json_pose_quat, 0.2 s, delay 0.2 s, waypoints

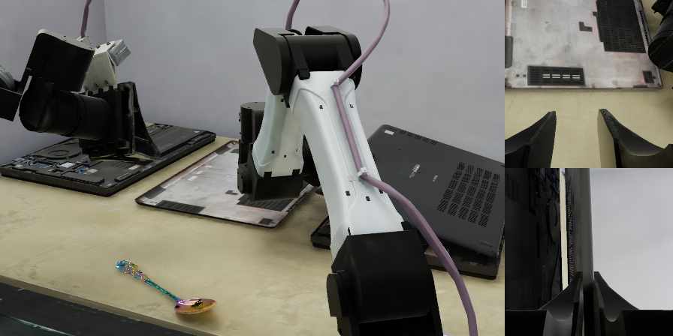R 481 -140 86, 81 -59 -1, -3 -6 100, 7. L 264 130 127, 93 -16 -32, -7 -96 27, 32. Camera -503 -410 418, 85 40 -33, 43 -90 0
{"right": {"position": [0.481, -0.140, 0.086], "rotation": [0.615, 0.644, 0.304, 0.339], "gripper": 0.007}, "left": {"position": [0.264, 0.130, 0.127], "rotation": [0.134, 0.811, 0.051, 0.567], "gripper": 0.032}}

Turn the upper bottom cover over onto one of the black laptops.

{"right": {"position": [0.480, -0.141, 0.070], "rotation": [0.604, 0.651, 0.304, 0.344], "gripper": 0.020}, "left": {"rotation": [0.136, 0.812, 0.049, 0.566]}}
